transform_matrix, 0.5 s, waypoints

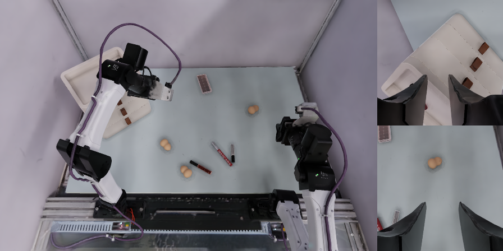R 240 -312 253, 95 1 -31, 1 -100 0, 42. L 384 206 285, 46 -17 -87, -84 22 -49, 27. Camera -175 7 949, 51 3 -86, 1 -100 -2
right matrix: 0.310 0.012 0.951 0.240 0.002 -1.000 0.012 -0.312 0.951 -0.002 -0.310 0.253; gripper: 0.042
left matrix: -0.278 -0.842 0.463 0.384 -0.960 0.221 -0.174 0.206 0.044 -0.492 -0.869 0.285; gripper: 0.027

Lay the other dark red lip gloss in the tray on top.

left matrix: -0.391 -0.900 0.192 0.263 -0.920 0.381 -0.090 0.072 0.008 -0.212 -0.977 0.170; gripper: 0.032
